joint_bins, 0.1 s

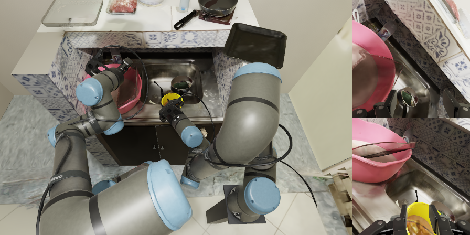R joints -19 -113 -143 42 48 -2, 453 70 307, 84 36 -40, 52 -75 42, 37. L joints -61 -69 -139 -9 57 -32, 512 245 486, 86 -14 -48, 29 -65 71, 70. Camera -116 42 1085, 53 -2 -85, -2 -100 2

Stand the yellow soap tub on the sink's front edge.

done
